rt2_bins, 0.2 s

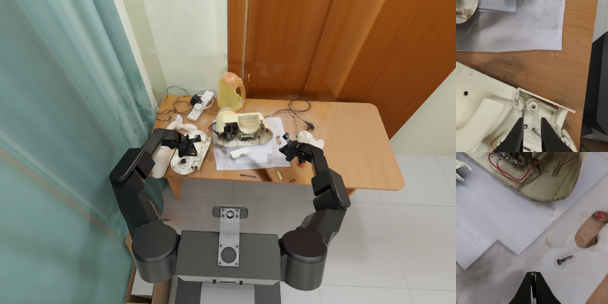R 617 -253 58, 48 54 -69, 74 -67 -2, 4. L 545 195 109, 8 -53 -84, -99 -17 2, 14. Camera -139 -5 1194, 54 3 -84, 4 -100 0

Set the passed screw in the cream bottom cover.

0 120 143 131 139 124 140 255 127 119 132 113 127 127 173
